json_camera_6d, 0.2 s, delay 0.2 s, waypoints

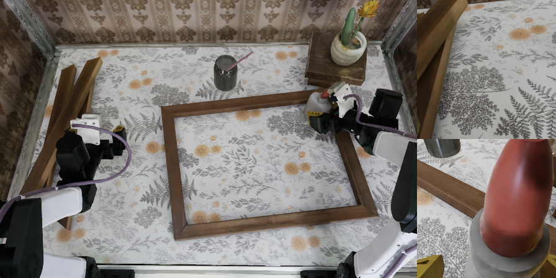R 311 -89 894, -58 -40 71, 75 -61 27, 61. L -302 -28 882, -1 -65 76, 100 2 3, 93. Camera 855, -3 -43 -90
{"right": {"position": [0.311, -0.089, 0.894], "rotation": [-0.318, -0.686, -0.655, 0.749, -0.605, 0.270], "gripper": 0.061}, "left": {"position": [-0.302, -0.028, 0.882], "rotation": [0.036, -0.761, -0.648, 0.999, 0.019, 0.033], "gripper": 0.093}}

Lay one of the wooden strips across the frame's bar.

{"right": {"position": [0.321, -0.077, 0.876], "rotation": [-0.319, -0.679, -0.661, 0.755, -0.604, 0.256], "gripper": 0.062}, "left": {"position": [-0.302, -0.028, 0.881], "rotation": [0.036, -0.761, -0.648, 0.999, 0.019, 0.033], "gripper": 0.093}}
